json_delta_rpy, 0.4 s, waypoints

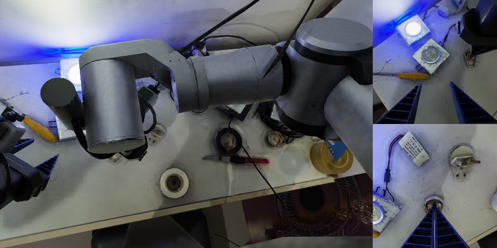R 231 36 26, 0 0 -100, -70 -72 0, 4. L 237 174 94, 48 -41 -78, -65 -76 0, 54. Camera 135 6 623, 20 -20 -96, -17 -97 17

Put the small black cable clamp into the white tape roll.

{"right": {"position": {"x": 1.7, "y": 0.3, "z": 36.7}, "rotation": {"roll": -0.1, "pitch": -0.1, "yaw": -0.3}, "grip": 0.00}, "left": {"position": {"x": -0.1, "y": 0.0, "z": -0.1}, "rotation": {"roll": 0.1, "pitch": 0.0, "yaw": 0.0}, "grip": 0.53}}
